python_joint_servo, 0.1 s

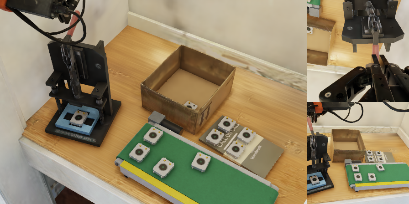R joints 6 6 17 -107 -7 132 10, 627 236 376, 33 8 -94, -28 96 -2, 8. Camera 149 -369 899, 54 40 -74, 59 -81 0
arm.servo_j([0.096, 0.101, 0.291, -1.873, -0.128, 2.304, 0.176])
arm.gripper.move(0.008)

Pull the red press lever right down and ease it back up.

arm.servo_j([0.119, 0.331, 0.298, -1.520, -0.159, 2.144, 0.147])
arm.gripper.move(0.009)
